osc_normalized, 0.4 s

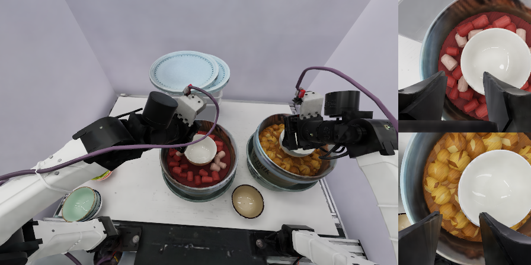R 279 -304 274, 62 6 -78, 18 -98 7, 45. L 276 46 301, 66 -47 -58, -64 -76 -12, 44. Camera -12 0 711, 58 1 -81, 3 -100 1

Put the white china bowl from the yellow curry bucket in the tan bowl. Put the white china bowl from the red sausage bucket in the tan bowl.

[-0.002, 0.002, 0.002, 0.000, -0.005, 0.001, -0.01, -0.235, -0.291, -0.057, 0.128, 0.176, -0.237, -0.02]
